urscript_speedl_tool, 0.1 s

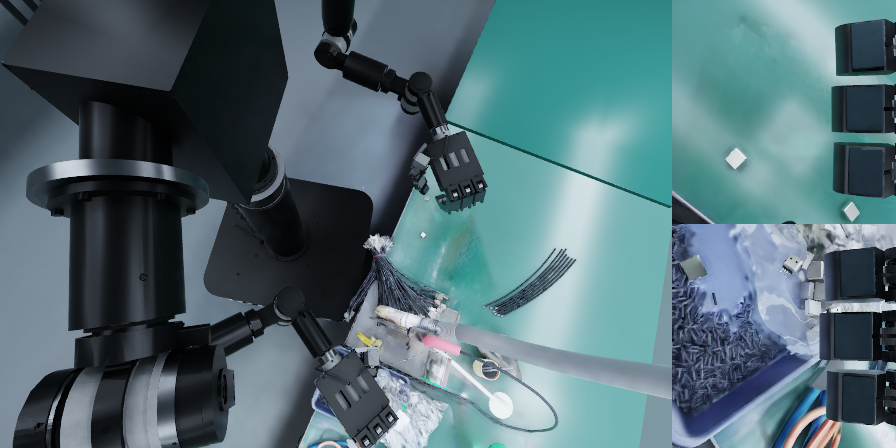R 79 837 -143, -4 100 -8, 2 8 100, 28, tips -113 -66 130, -99 -99 127, -75 -118 128, -53 -137 120. L 275 816 358, 2 99 12, 84 5 -55, 31, tips -112 68 129, -100 102 127, -78 123 128, -54 140 120. Base. Camera 920, 0 95 32, 100 0 0

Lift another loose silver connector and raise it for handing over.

speedl(in_tool([0.015, 0.015, 0.024, 0.20, -0.15, -0.98]), a=5) # right
rq_move(191) # right
set_thumb([0.000, 0.000, 0.000]) # right
set_index([0.000, 0.000, 0.000]) # right
set_middle([0.000, 0.000, 0.000]) # right
set_ring([0.000, 0.000, 0.000]) # right
speedl(in_tool([0.000, 0.000, 0.000, 0.00, 0.00, 0.00]), a=5) # left
rq_move(187) # left
set_thumb([0.000, 0.000, 0.000]) # left
set_index([0.000, 0.000, 0.000]) # left
set_middle([0.000, 0.000, 0.000]) # left
set_ring([0.000, 0.000, 0.000]) # left
set_base([0.000, 0.000, 0.00])
